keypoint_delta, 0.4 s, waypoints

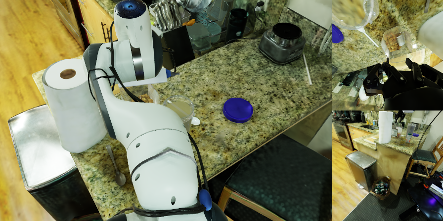R -93 643 672, -4 94 34, -99 0 -13, 62. Camera 824, -1 77 64, 100 1 0

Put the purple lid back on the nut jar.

R659490463540500487486499517
